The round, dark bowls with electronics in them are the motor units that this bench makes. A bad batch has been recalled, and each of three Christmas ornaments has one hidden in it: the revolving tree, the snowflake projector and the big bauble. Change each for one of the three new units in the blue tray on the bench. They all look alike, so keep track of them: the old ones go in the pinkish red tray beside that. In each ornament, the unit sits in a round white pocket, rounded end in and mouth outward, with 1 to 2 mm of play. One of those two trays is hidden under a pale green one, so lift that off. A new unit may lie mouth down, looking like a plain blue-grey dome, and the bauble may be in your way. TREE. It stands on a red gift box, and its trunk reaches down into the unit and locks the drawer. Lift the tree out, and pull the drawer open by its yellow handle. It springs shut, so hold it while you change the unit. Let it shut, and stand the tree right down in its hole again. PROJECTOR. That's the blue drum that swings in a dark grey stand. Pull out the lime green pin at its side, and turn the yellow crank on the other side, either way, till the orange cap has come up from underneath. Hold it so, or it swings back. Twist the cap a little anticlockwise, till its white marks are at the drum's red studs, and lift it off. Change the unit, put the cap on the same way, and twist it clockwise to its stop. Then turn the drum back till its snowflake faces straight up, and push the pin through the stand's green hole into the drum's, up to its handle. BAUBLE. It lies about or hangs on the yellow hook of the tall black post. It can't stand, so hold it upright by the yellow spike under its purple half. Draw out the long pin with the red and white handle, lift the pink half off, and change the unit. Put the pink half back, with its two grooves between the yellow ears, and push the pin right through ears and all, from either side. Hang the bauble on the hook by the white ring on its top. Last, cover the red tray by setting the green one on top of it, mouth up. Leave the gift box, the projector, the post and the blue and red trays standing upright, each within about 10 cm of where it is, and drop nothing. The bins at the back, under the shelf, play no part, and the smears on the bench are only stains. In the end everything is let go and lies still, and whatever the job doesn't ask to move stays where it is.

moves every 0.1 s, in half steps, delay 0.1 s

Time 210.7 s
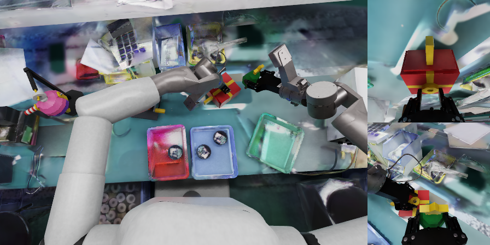C574 R561673342453565560579500562050e634608236 L543698346540587529440501580041e451617288

L486522487495500504500
L486524487497500505500
L490520490
L492512493
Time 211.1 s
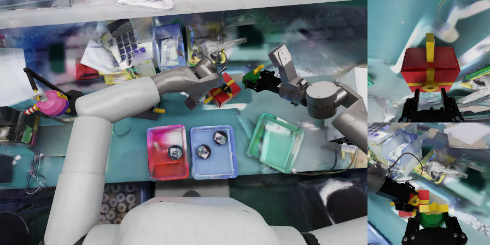C574 R561673342453565560579500562050e634608236 L542698345540587529440501580047e450616288

L489498491
L482488487
L481480489
L483476490
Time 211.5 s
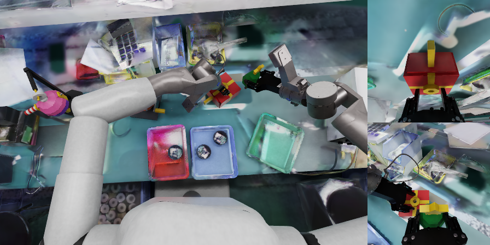C574 R561673342453565560579500562050e634608236 L540698343539588528440501580047e447616288

L487480490
R490502501 L485490489
R482502503 L480496486
R476502502 L475498483
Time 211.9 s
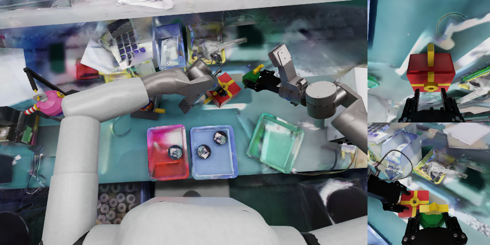C574 R561673342453565560579500561050e634608237 L537695341539588528440501580047e443615288

R477502500 L477498484
R478502501 L477500484
R477502503 L478500482
R476502502 L476500481
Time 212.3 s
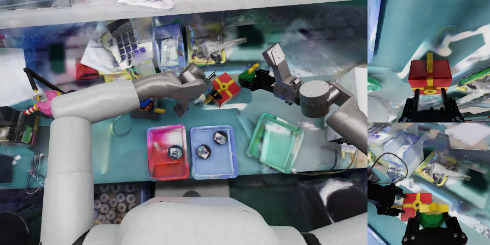C574 R557673343453565560579500561050e633609240 L531695337539588528440501580047e436615287

R473504503 L480506483501500498493
R471504502 L481512484501500498493
R473502503 L481516484501502498495
R476502502 L484514488
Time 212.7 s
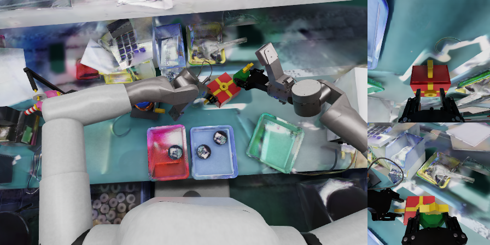C574 R552673344453565560579500561050e632609243 L528697334540587529440501580041e431615286

R477502503 L485512489
R478502501 L488510489
R483502502 L489510491503500499500
R486502501 L491510495503500499490
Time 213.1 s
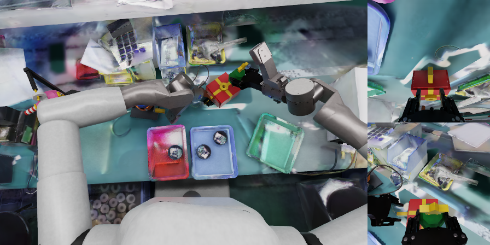C574 R548673344453565560579500561050e631609246 L525699332541587529440501580040e428616285

R486502501 L496510495500500500490
R486502501 L499508497500500500493
R487502502 L498508499
R487502502 L498508499
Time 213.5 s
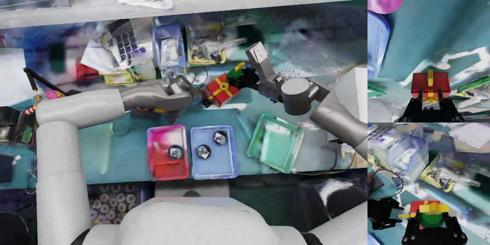C574 R545673345453565560579500562050e630610248 L524700332541586529440501580031e427617284

R490502501 L498506499
R491502499 L498506499
R493502500 L497506501
R490502501 L497506501
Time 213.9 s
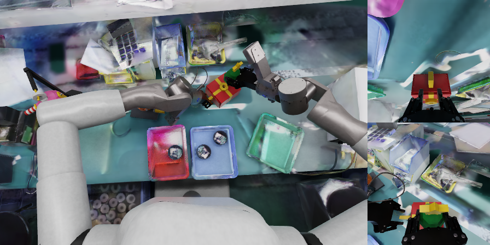C574 R544674345453565560579500562050e629610250 L524701331541586529440501580030e427617284

R490502501 L497506501
R493502500 L497506501
R493502500 L497506501
R493502500 L497506501
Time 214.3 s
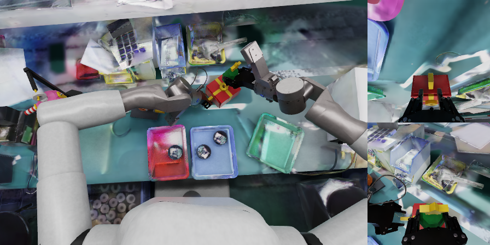C574 R542674345453565560579500562050e629610251 L524702331541586529440501580030e426618284

R491502499 L498506499
R493502500 L498506499
R492502502 L497504501
R492502502 L497504501
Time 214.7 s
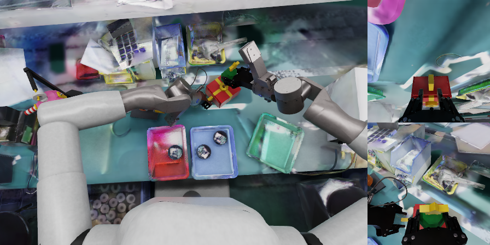C574 R541674346453565560579500562050e628610252 L524703331541587529440501580030e426618284

R494502499
hold
hold
hold
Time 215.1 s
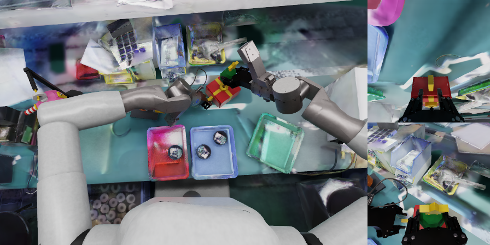C574 R540674346453565560579500562050e628610252 L524703331541587529440501580030e426618284

L501506503
L502510504500498500500
L503512502
L504508500500498500500
L503506502
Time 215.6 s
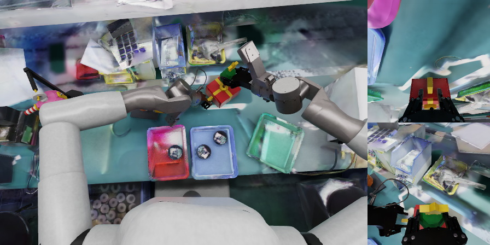C574 R540674346453565560579500562050e628610252 L524705332540586530439501580030e427619284

L506506501
L506506501
L506508501
L506508501
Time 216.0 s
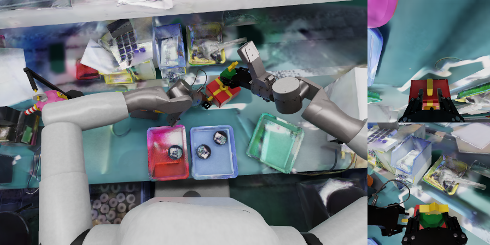C574 R540674346453565560579500562050e628610252 L524706332540586530439501579030e428620284

L504508500
L504506500
L506506501
L506506501
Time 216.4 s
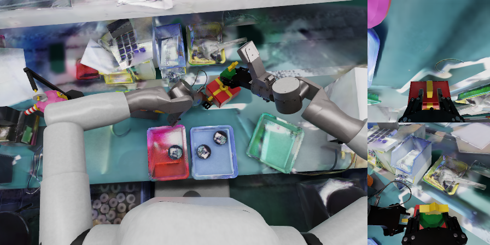C574 R540674346453565560579500562050e628610252 L525707333540586530439501579030e429621284

L506508501
L506508501
L504504500500500500470
L503500499500500500470
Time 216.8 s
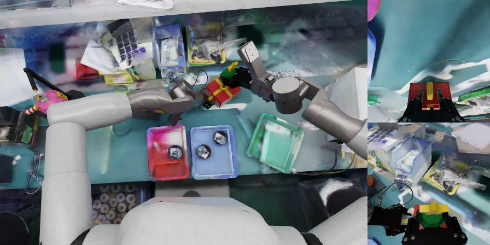C574 R540674346453565560579500562050e628610252 L525709333540586530439501579024e430621284

L503500499500500500482
L502500501502500501489
L502500501502500501489
L502500501500500500489
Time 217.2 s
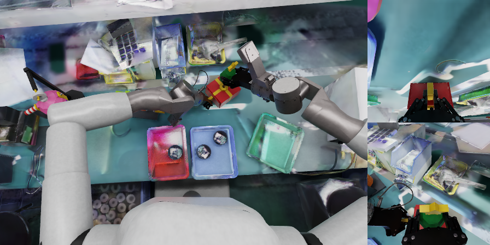C574 R540674346453565560579500562050e628610252 L525709333540586530439501579012e430621284

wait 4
L496506495
L491512492498500503490
L484516488497500505490
L480522483496500507490
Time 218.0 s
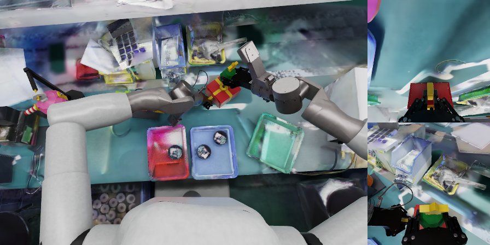C574 R540674346453565560579500562050e628610252 L525709333541586530439501579012e430622284

L474526480493500508490
L471532478492500509490
L463532472492500509490
L454530464492500509490
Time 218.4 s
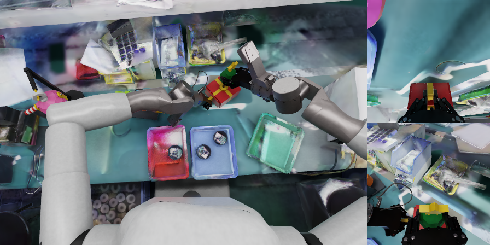C574 R540674346453565560579500562050e628610252 L525709332540586530439500579012e429621284

L452530463492500509490
L451530465492500509490
L449530464493500508490
L451530465493500508490
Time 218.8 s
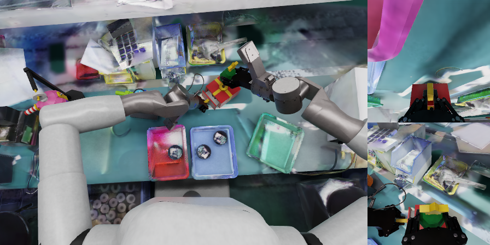C574 R540674346453565560579500562050e628610252 L521709329540587530439501579012e425621283

L453530466492500509490
L453528466494500510490
L453528466495500509490
L455526467493500508490
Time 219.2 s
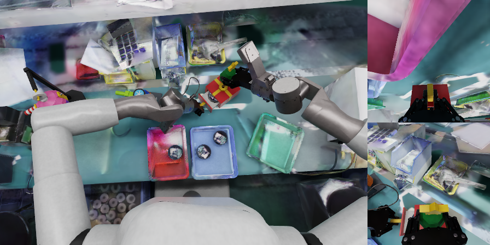C574 R540674346453565560579500562050e628610252 L516710326539587530439501579012e420621281

L456526468493500508490
L458526469493500508490
L461526472493500508490
L462524473495500509490
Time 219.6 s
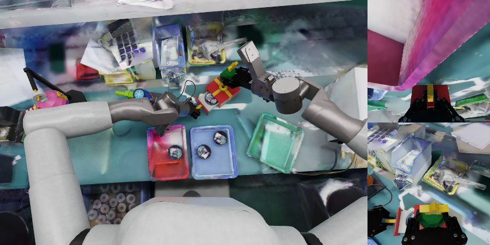C574 R540674346453565560579500562050e628610252 L512710323539587529439501579012e416621279

L464524474495500509490
L466522475493500508490
L466522475493500508490
L466522475494500506490
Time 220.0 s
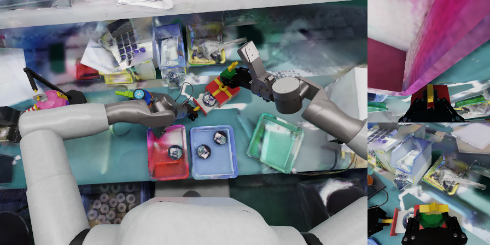C574 R540674346453565560579500562050e628610252 L510710321539587529439501579012e414620278

L467522476496500507490
L470522480495500509490
L473520482493500508490
L472520481494500506490
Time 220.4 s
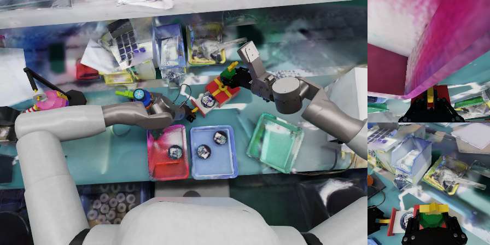C574 R540674346453565560579500562050e628610252 L508711319539587529439501579012e413620277

L471522478494500506490
L471522478496500507490
L473520479495500509490
L473520479493500508490
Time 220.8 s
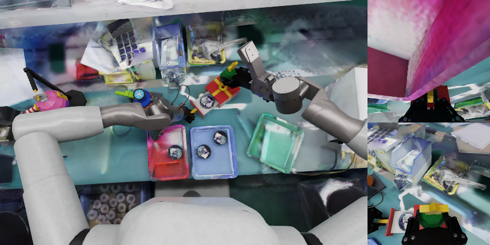C574 R540674346453565560579500562050e628610252 L507711318539587529439501579012e411620276

L472520481493500508490
L470520480494500506490
L471520478494500506490
L473520479496500507490
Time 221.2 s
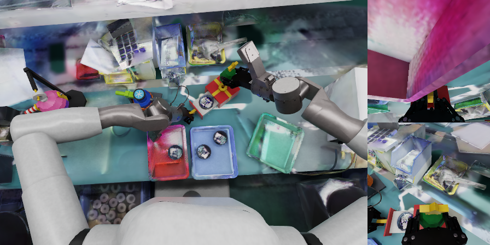C574 R540674346453565560579500562050e628610252 L506711317539588529439501579012e410620276

L474520480496500507490
L475520483494500506490
L479518485494500506490
L480518486494500506490
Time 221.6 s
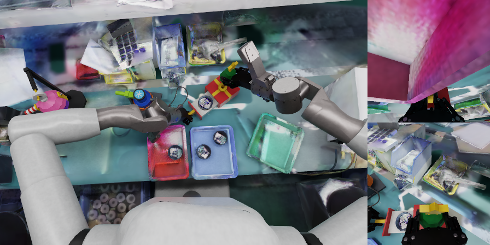C574 R540674346453565560579500562050e628610252 L505711317539588529439501579012e409620275

L480518486494500506490
L480518486494500506490
L480518486496500507490
L480518486496500507490
L480518486494500506490
L480518486494500506490
L480518486494500506490
L480514486492500509490
L479510485490500513490
L480506486489500515490
L480504486490500513490
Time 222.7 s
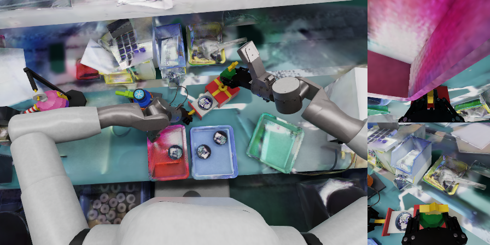C574 R540674346453565560579500562050e628610252 L504710316536589527439501579012e410619276

L482508487492500509490
L484512488495500509490
L485512489496500507490
L484512491497500505490
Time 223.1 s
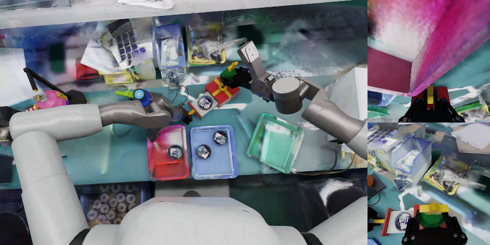C574 R540674346453565560579500562050e628610252 L504710316533591525439501579012e411618277

L483512490495500504490
L483512490495500504490
L483512490497500505490
L484512491497500505490
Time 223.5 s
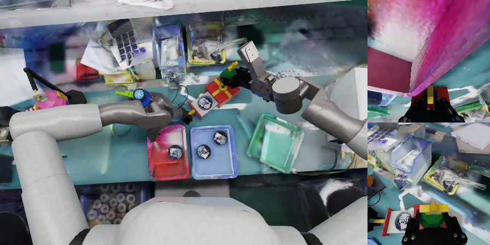C574 R540674346453565560579500562050e628610252 L504710316533591525439501579012e411618277

L484512491497500505490
R497500501 L484512491497500505490
R496502500499500497490 L484512491495500504490
R494502499 L484512491495500504490
R494500499 L483512490497500505490
R494500499499500497490 L484512488497500505490
R494500499 L484512488497500505490
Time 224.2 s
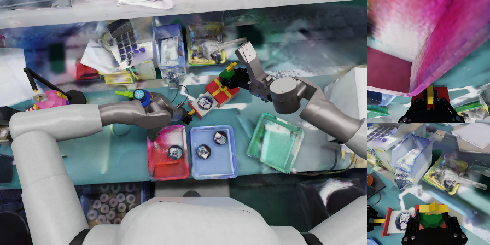C574 R539675345454566559579500561050e627610253 L504710316533591525439501579012e411618277

R493500500 L484512491497500505490
R497502501 L484512491495500504490
R501506503 L484512491495500504490
R502508501 L484512491497500505490
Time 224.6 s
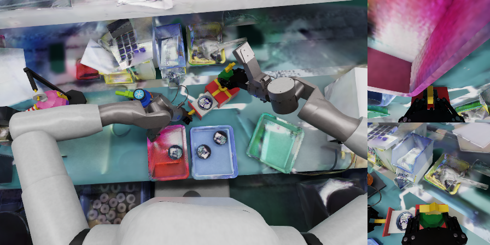C574 R538675345454567559579499562050e627610254 L504710316533591525439501579012e411618277

R502508501 L485512489497500505490
R500508500 L484512491497500505490
R500508500 L484512491497500505490
R500508500 L485512489495500504490
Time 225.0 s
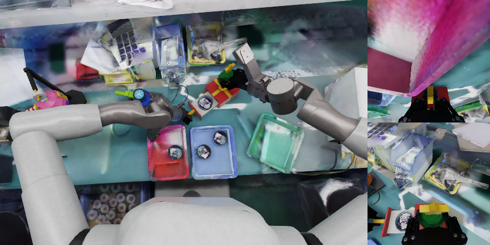C574 R538676345455566559579499562050e626611254 L504710316533591525439501579012e411618277

R502508501 L485512489495500504490
R502508501 L484512491497500505490
R500508500 L484512491497500505490
R500508500 L485512489497500505490
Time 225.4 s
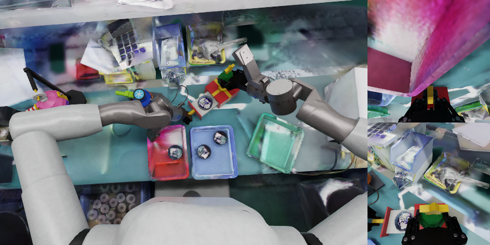C574 R538678345455567559579499561050e626611255 L504710316533591525439501579012e411618277

R500508500 L485512489497500505490
R502508501 L484512491495500504490
R500508500 L484512491495500504490
R500506500 L485512489497500505490
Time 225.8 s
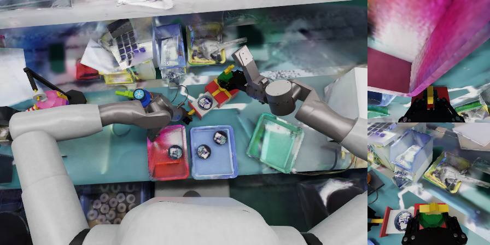C574 R538679345454567559579499562050e626612255 L504710316533591525439501579012e411618277

R500508500 L485512489497500505490
R502508501 L485512489497500505490
R502510501 L484512491495500504490
R502508501 L484512491495500504490
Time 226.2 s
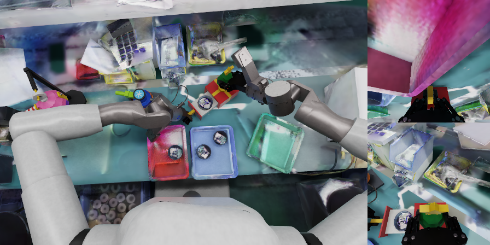C574 R538680345454567559579499562050e626612255 L504710316533591525439501579012e411618277

R500508500 L485512489497500505490
R500508500 L485512489497500505490
R502508501 L485512489497500505490
R502506501 L484512491495500504490
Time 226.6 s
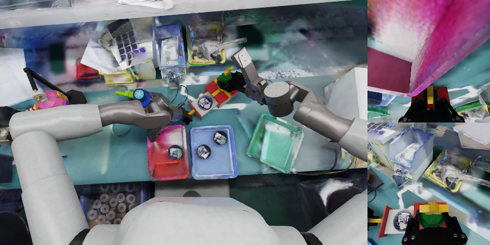C574 R538682345454567559579499562050e626612255 L504710316533591525439501579012e411618277

R500508500 L484512491495500504490
R502508501 L485512489497500505490
R502508501 L485512489497500505490
R502508501 L485512489497500505490
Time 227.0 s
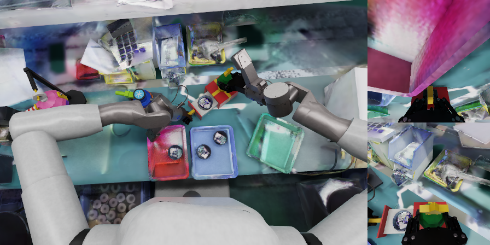C574 R538683345454567559579499562050e625613255 L504710316533591525439501579012e411618277

R502510501 L484512491495500504490
R502510501 L484512491495500504490
R502508501 L485512489497500505490
R502506501 L485512489497500505490
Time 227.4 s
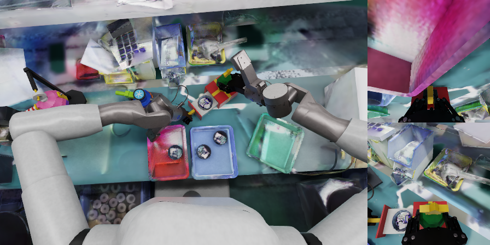C574 R538684345454567559579499562050e625613256 L504710316534591525439501579012e411618277

R502506501 L485512489495500504490
R502508501 L484512491495500504490
R502508501 L484512491497500505490
R502508501 L485512489497500505490
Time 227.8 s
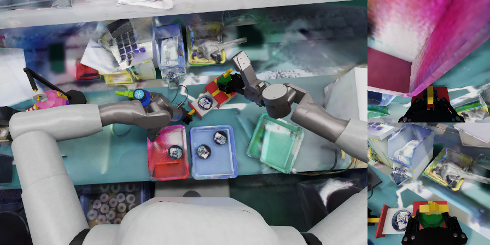C574 R538685345454567559579499562050e625614256 L504710316534591525439501579012e411618277

R502508501 L485512489497500505490
R502510501 L485512489495500504490
R502510501 L485512489495500504490
R502506501 L485512489497500505490
